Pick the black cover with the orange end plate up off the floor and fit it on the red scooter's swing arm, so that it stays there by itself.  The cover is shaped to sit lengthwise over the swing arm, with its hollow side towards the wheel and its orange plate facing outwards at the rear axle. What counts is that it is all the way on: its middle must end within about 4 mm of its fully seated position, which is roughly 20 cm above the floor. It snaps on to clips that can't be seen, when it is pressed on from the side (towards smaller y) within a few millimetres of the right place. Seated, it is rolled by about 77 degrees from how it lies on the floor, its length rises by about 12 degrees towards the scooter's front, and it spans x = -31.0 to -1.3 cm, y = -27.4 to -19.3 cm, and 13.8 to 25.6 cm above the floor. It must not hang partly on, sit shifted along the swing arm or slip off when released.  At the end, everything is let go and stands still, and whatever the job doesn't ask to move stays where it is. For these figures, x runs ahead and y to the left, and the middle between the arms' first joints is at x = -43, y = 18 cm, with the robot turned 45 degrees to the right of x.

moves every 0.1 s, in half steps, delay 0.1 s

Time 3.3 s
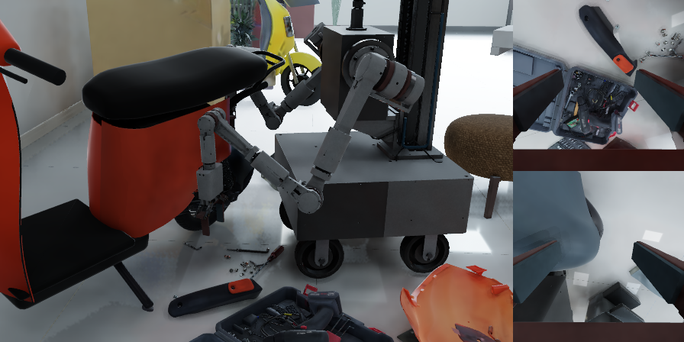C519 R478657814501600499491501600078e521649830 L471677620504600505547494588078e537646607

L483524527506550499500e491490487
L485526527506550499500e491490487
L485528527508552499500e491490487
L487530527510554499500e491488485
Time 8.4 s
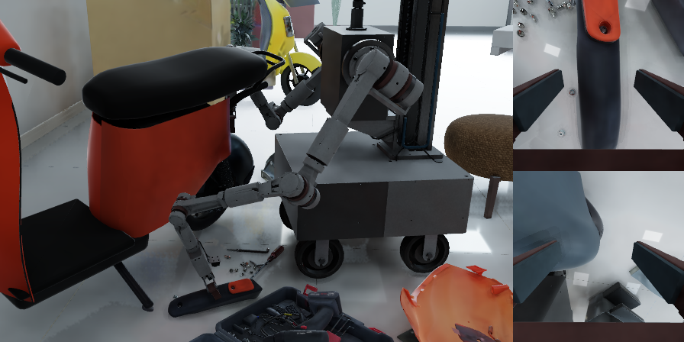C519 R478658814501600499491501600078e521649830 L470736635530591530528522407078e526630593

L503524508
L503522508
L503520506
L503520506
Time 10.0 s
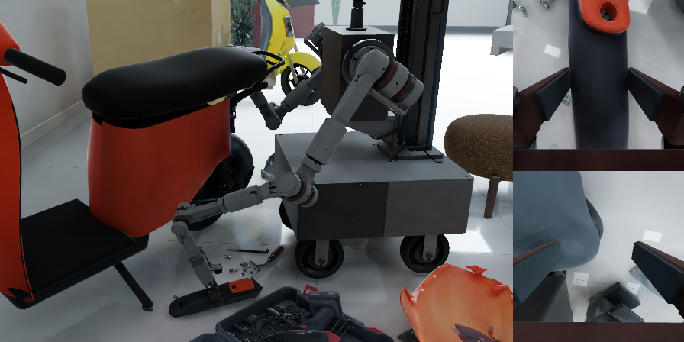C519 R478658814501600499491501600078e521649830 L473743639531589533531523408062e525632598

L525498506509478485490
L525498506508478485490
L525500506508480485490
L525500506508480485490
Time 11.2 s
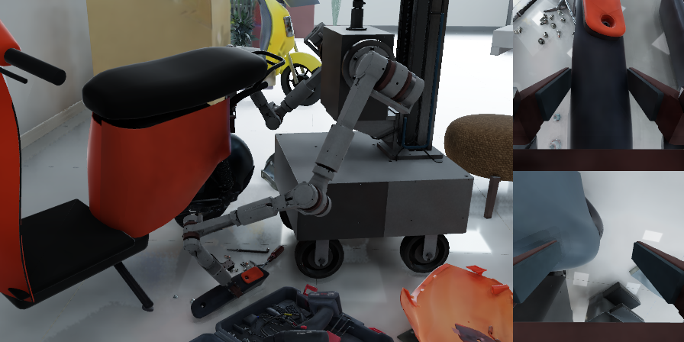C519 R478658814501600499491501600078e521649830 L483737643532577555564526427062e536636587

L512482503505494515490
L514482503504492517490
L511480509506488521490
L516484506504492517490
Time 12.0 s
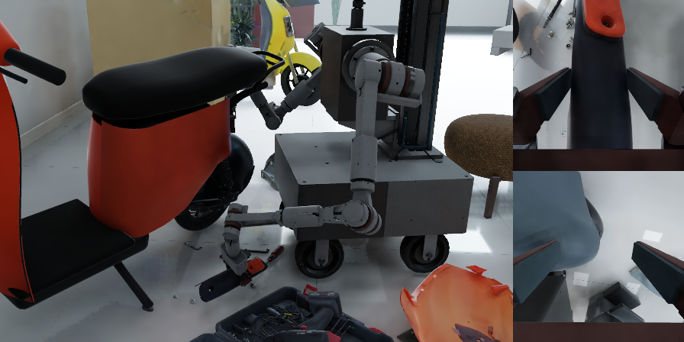C519 R478658814501600499491501600078e521649830 L487729646502578562562548438062e565639569

L513482511503490526490
L518490506502494516490
L517490508500494518490
L511482511499490528490
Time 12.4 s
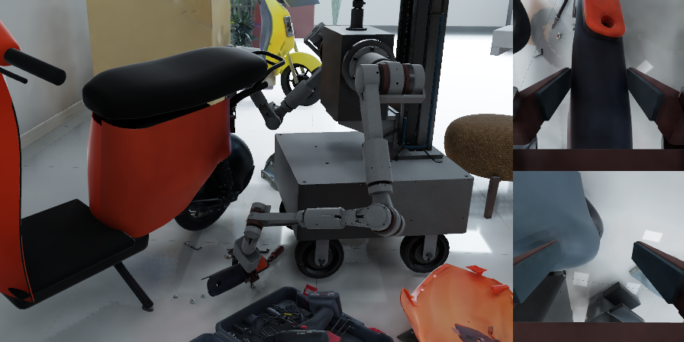C519 R478658814501600499491501600078e521649830 L488726648486576563557558443062e578640565

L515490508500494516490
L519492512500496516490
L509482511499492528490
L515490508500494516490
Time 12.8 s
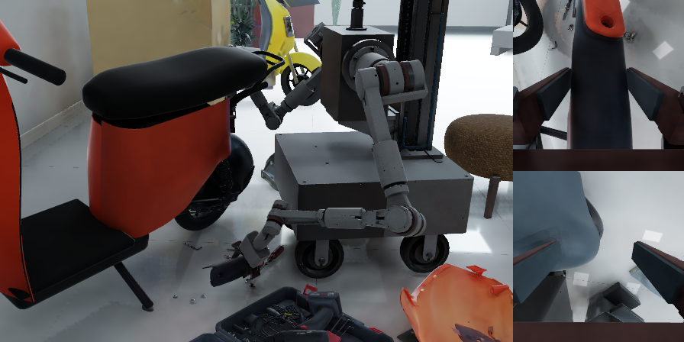C519 R478658814501600499491501600078e521649830 L488723650471573562551567445062e589640564

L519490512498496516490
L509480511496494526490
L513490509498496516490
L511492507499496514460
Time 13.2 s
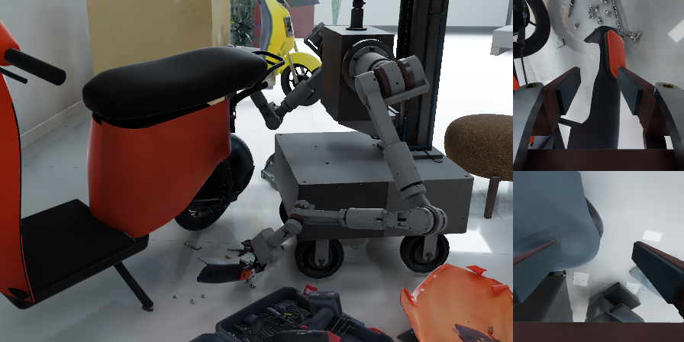C519 R478658814501600499491501600078e521649830 L492720652457568559541574446035e604642567

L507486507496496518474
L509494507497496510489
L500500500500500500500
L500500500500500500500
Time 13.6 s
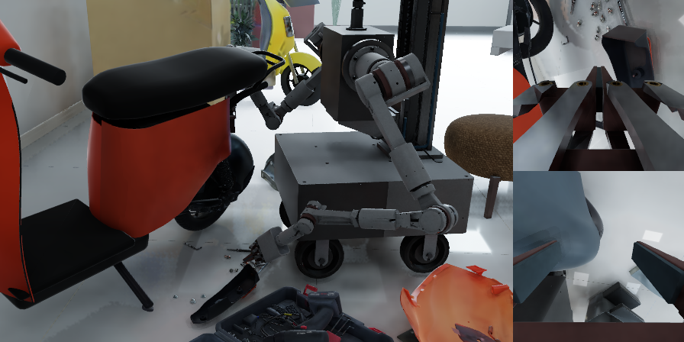C519 R478658814501600499491501600078e521649830 L493718654450565557536576446000e613644571

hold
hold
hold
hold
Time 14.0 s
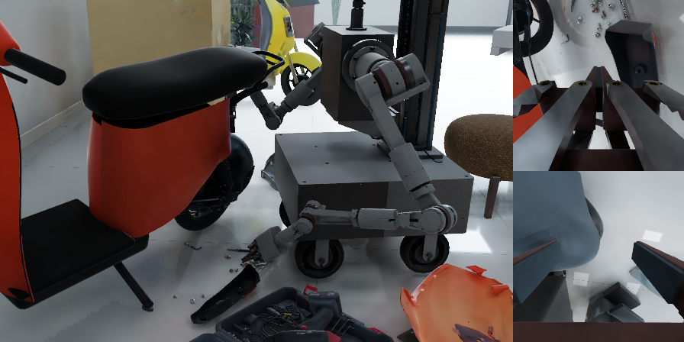C519 R478658814501600499491501600078e521649830 L492717653449565556535576445000e611645572

L492506497493498487531
L483512492484496474531
L468504495482496474525
L468506495482496474507
L470508497482496474500
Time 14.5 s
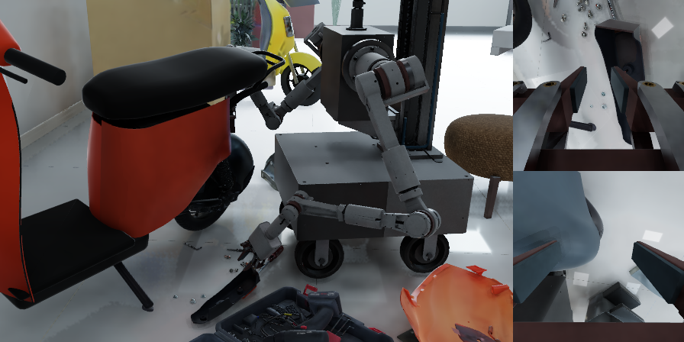C519 R478658814501600499491501600078e521649830 L490721651461579547550561439030e603649577

L470508495482498474500
L480502500491500485500
L480502498491498487500
L484510494488496481500
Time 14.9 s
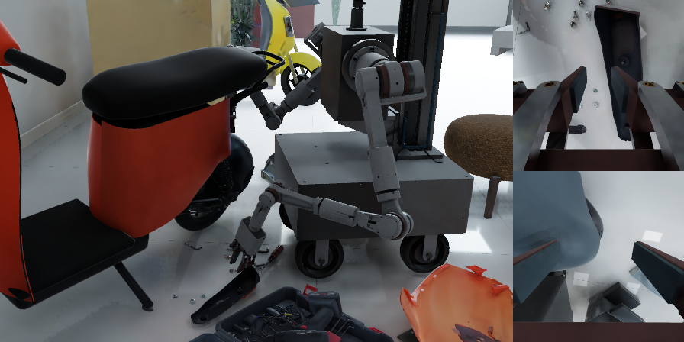C519 R478658814501600499491501600078e521649830 L486723649474589537560545434030e586652581

L480504498489498485500
L482506496491498485500
L484508496489498485500
L482506498489498485500
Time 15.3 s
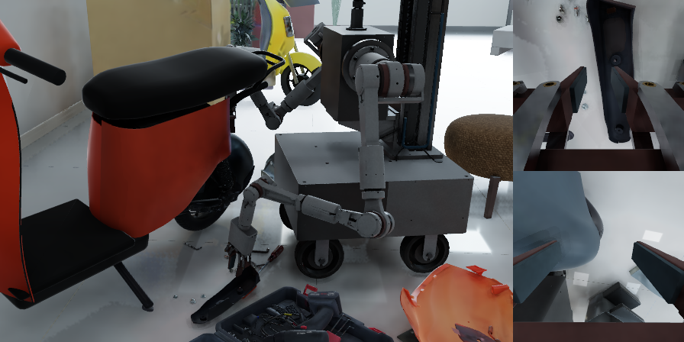C519 R478658814501600499491501600078e521649830 L484725648485594529566531432030e575653585

L488506501493498487500
L486504499495498491500
L490506497493500489500e459492508
L490506497493500489500e459490510
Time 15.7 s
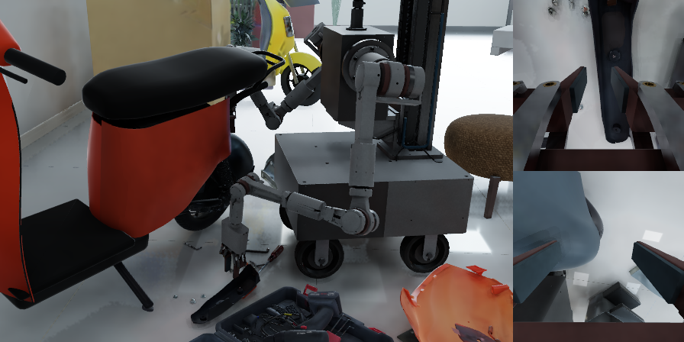C519 R478658814501600499491501600078e521649830 L481727647494597524570521431030e565652588

L488504499495498491500
L492504499495498493500
L492502499495500493500
L494502499497500494500
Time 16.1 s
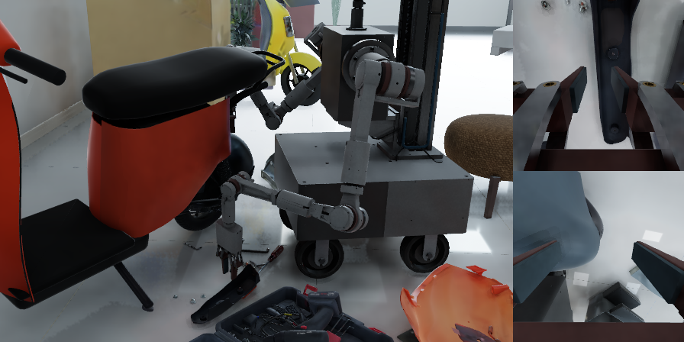C519 R478658814501600499491501600078e521649830 L480728647500598520571514431030e559651590

L494502499
L496504500498500496500
L496504500497498494500
L494502499496498496500
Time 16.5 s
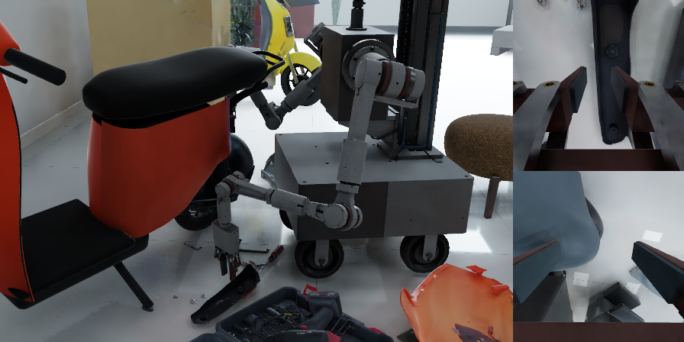C519 R478658814501600499491501600078e521649830 L479729646503598518572510431030e555651592

L494502499496500496500
L496502500
L496502500498500496500
L496502498496498496500
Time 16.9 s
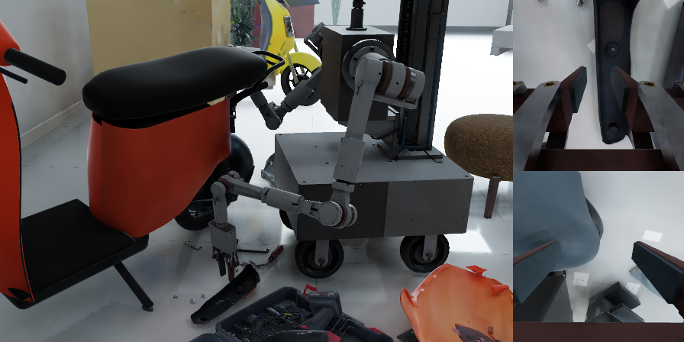C519 R478658814501600499491501600078e521649830 L478730646507599515573505432030e552650594

L494502499496498496500
L496502502498500496500
L496502500498500496500
L496502500496500496500
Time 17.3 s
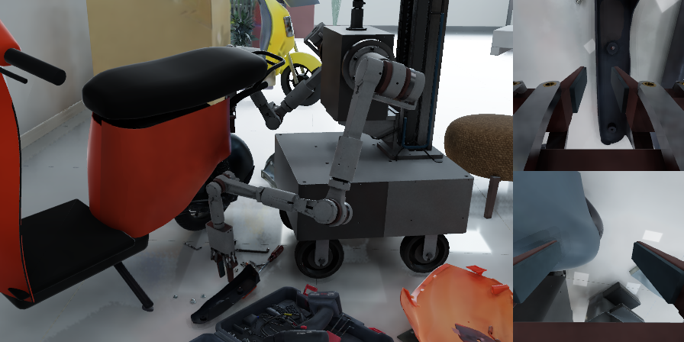C519 R478658814501600499491501600078e521649830 L478730646510599513574502432030e549649596

L496502500
hold
hold
hold
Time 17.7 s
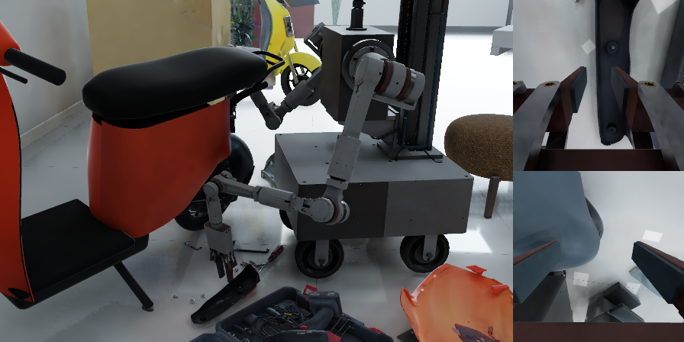C519 R478658814501600499491501600078e521649830 L477731646512599512574500432030e546648598

hold
L500512500497500494500
L500524502493498489500
L498524504493498491500
L500524504494500495500
L500526502496500496500
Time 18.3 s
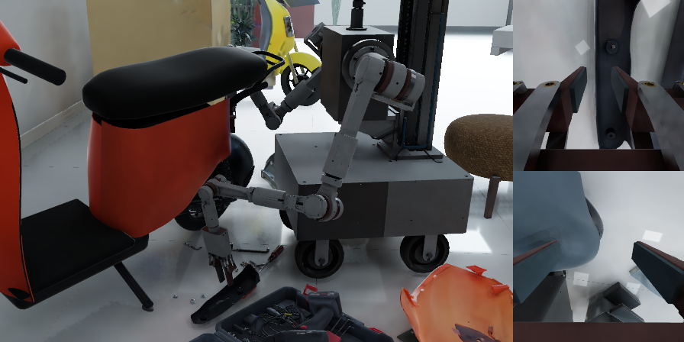C519 R478658814501600499491501600078e521649830 L478735646518598508574492433030e543648602

L500524502496500496500
L498520504
L500518504
L502510500500500500470
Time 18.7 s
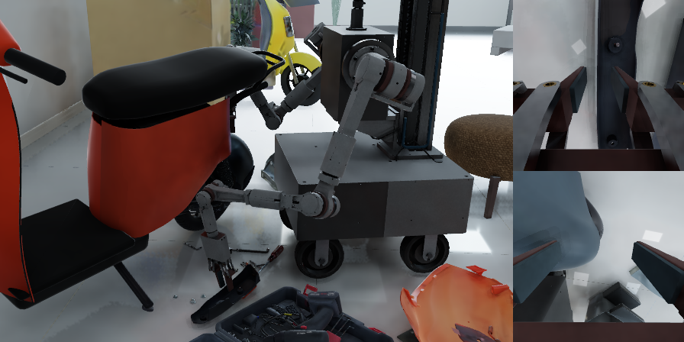C519 R478658814501600499491501600078e521649830 L478740646520598506574489433030e541648604

L500502500500500500470
L500500500500500500481
hold
hold
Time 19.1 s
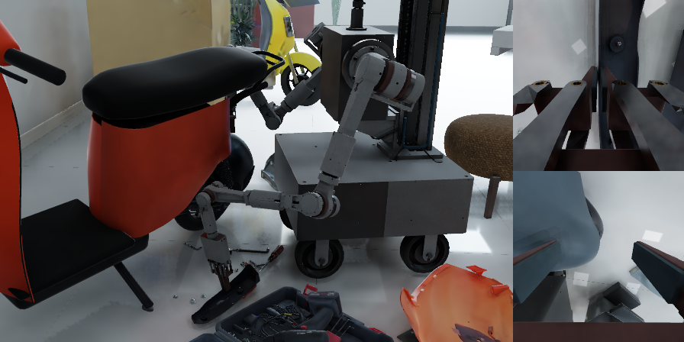C519 R478658814501600499491501600078e521649830 L477741646520598506574489433004e541648605

hold
L501498492
L504496484
L504498476
L507500473
L507500471
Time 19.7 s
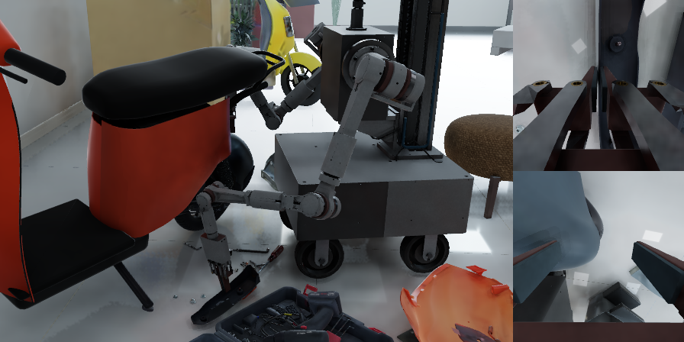C519 R478658814501600499491501600078e521649830 L478740643519598506573490433004e541648603

L504500480
L504502480
L506502478
L504502480
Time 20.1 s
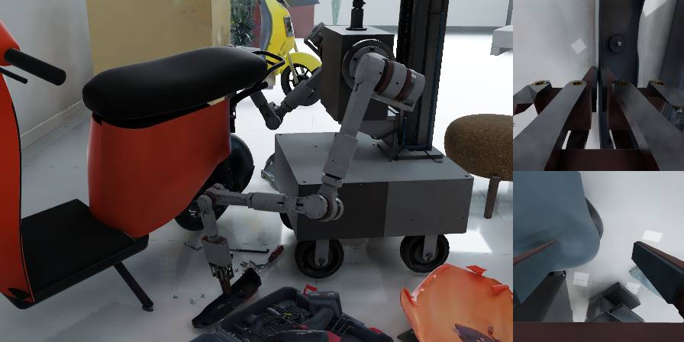C519 R478658814501600499491501600078e521649830 L479740639519598506573490433004e543647600

L501502490500500500528
L500500498500500500528
L502500500500500500522
L500500500500500500506
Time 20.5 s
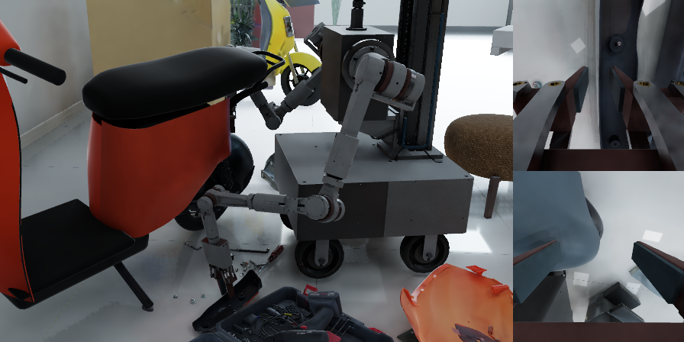C519 R478658814501600499491501600078e521649830 L479740637519598506573490433025e544647599

hold
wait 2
L495498506
L489496511
L491496509
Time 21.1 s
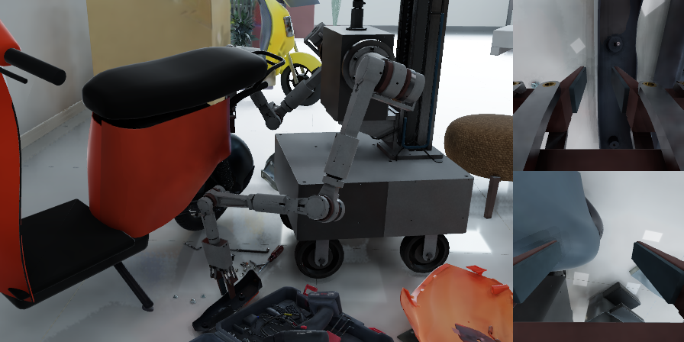C519 R478658814501600499491501600078e521649830 L479741637519598506573489433030e544647598

L491498509
L491504509
L493502505
L493504505
